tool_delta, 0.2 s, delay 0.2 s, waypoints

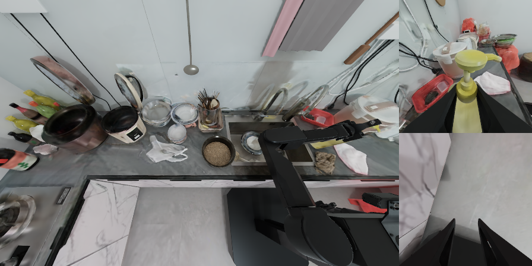R 1099 1275 -74, 31 94 12, 34 0 -94, 43. L 838 523 316, 95 23 22, 19 15 -97, 35. Base. Camera 756, -1 87 50, 100 1 0

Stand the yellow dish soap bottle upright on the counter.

R501499500501501499501 L502486508502497494489 B500500499
